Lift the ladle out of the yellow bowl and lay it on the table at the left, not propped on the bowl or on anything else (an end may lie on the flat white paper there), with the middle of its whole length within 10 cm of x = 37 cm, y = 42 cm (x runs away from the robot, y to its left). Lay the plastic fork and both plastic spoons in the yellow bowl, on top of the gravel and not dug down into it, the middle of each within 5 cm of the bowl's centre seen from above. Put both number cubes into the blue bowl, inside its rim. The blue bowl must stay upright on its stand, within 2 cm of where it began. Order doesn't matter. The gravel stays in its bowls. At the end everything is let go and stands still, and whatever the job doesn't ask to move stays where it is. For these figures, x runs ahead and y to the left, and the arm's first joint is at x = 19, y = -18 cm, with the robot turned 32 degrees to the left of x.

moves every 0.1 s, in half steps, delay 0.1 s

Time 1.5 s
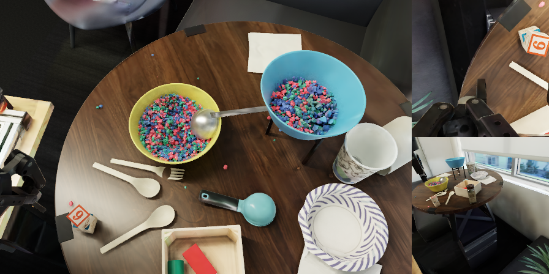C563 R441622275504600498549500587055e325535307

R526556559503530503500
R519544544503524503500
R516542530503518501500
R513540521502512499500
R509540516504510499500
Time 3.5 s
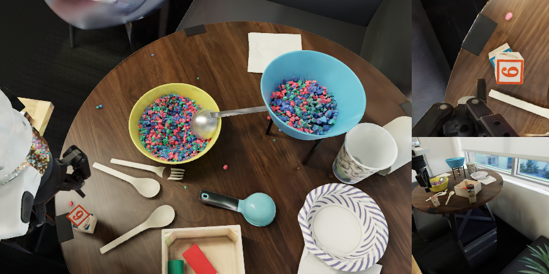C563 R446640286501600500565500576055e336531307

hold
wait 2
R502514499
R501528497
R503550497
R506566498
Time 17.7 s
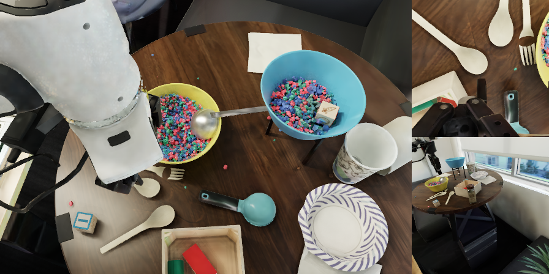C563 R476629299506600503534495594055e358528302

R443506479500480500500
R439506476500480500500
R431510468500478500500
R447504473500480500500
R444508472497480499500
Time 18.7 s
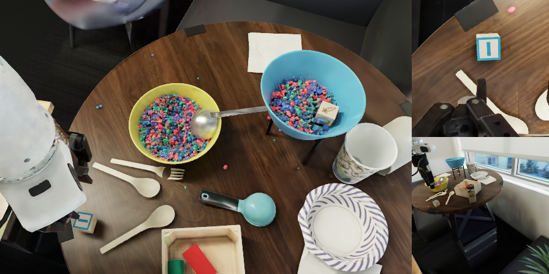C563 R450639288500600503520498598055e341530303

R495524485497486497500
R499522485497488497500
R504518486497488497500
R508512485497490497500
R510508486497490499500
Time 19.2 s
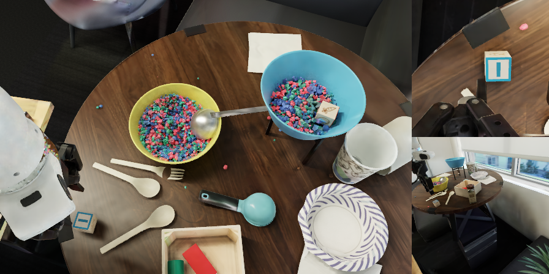C563 R446646287500600502518498598055e339530303

R512506486497490499500
R514506485497490499500
R514508485497490499500
R517504486497490499500
R519498487497490499500
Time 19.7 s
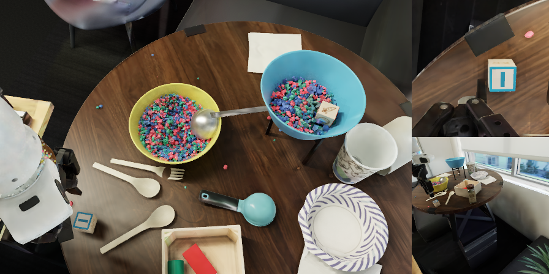C563 R444649287500600502517498599055e339530303

R522494489497490499500
R523492488497490499500
R523492488497492499500
R522492489497492499500
R520492491497492499500
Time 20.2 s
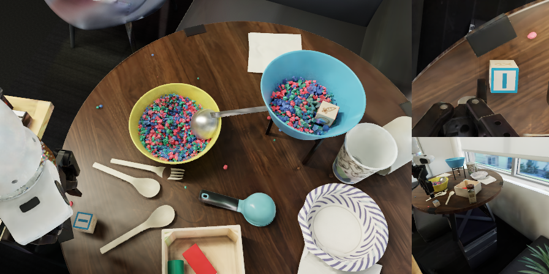C563 R444649286501600501515499599055e340530303

R517492494
R514494498
R508496499
hold
hold
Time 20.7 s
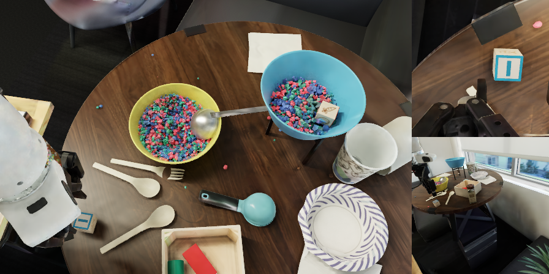C563 R447648285501600500512499599055e342529303

R496500501
R494500502
R496498501
R496498501
R496498501
R496498501
R496498501
R496498501
R494518502501502502500
R494538500501504502500
R494558500
R500574500500506500500
R504576499
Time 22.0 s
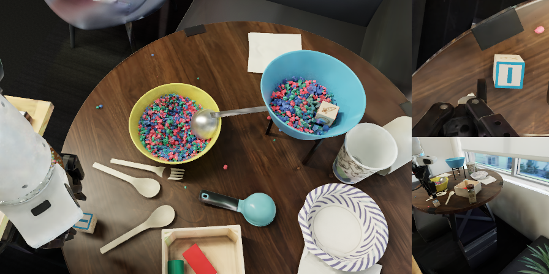C563 R446651285500600501512499599055e343529303

R506570500499506498500
R506560500
R507552502
R507536502
R506524500
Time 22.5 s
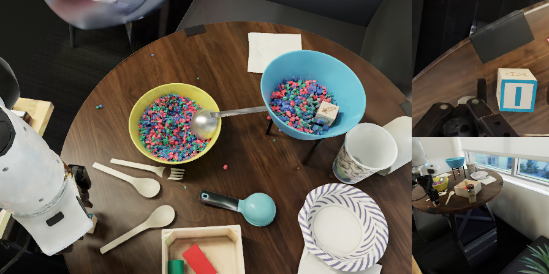C563 R446662285499600501513499599055e352528301

R506514500499504496460
R506508500499504496460
R506508500499504496460
R504508501499504496460
R503508501499504498467
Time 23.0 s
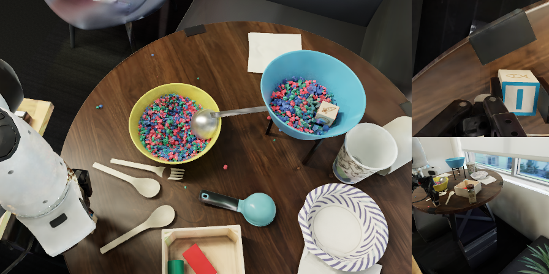C563 R446664285499600501513499599033e354528301

R500508500499504498471
R498508501500502500471
R498508501500500500471
R496508501
R496508501
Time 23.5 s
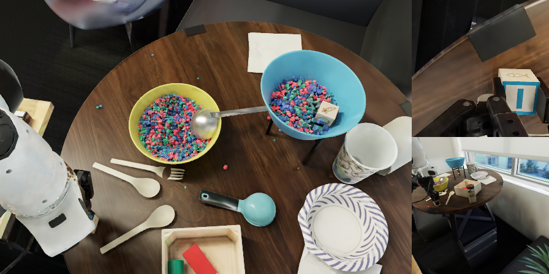C563 R447664285501600501515499599029e353528301

R496508501
R496508501
R499488503
R502470506
R511428509
R519386513
R541352522500500500490
R557334534501500497490
R567358543503500495490
R571388548503500495490
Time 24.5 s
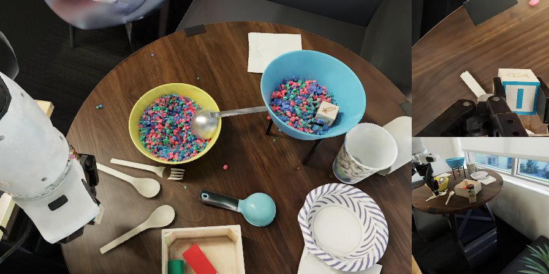C563 R454647287503600499515500599029e348528303

R571418550505500496490
R552446542506500500490
R558454542507500502490
R567456543508500499490
R579452550508500499490
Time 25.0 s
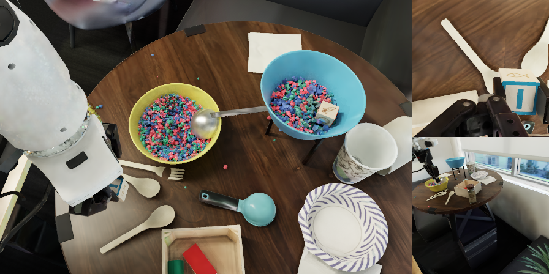C563 R466636292510600498515500599029e349528303

R565458544508500499490
R570456547508500499490
R572456546510500499490
R581450549510500497490
R567456543508500498490
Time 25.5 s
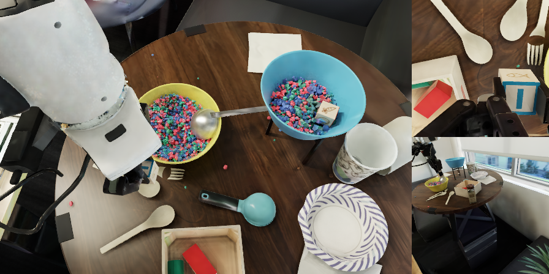C563 R478630298514599499515499599029e356528302

R569456545508500498490
R574454545508500498490
R583450549507500496490
R570456540508500498490
R572456540506500498490
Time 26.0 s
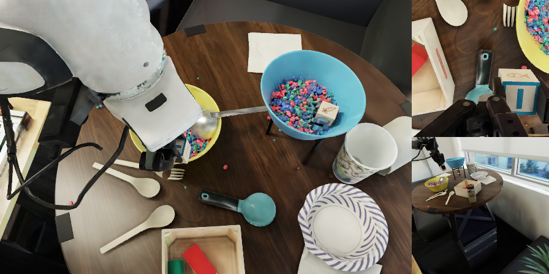C563 R491625305519598501515496599029e364528301

R576456540505498496490
R586452543504498494490
R571458536
R573458537
R578460538501500497490
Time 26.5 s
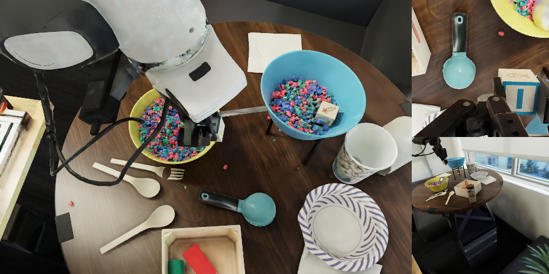C563 R504620311523597504514493599029e373530301

R586456543501500497490
R571462536
R571466538502498499490
R574470541
R582468545
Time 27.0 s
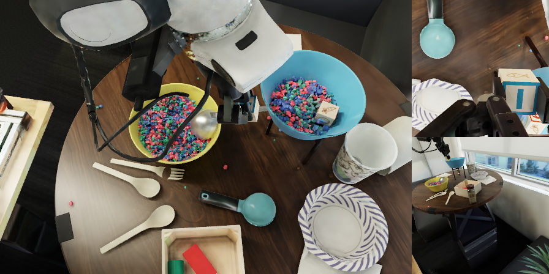C563 R517616318528596505514491599029e382532300

R566472540
R569480543
R571486544
R574488547
R564488542
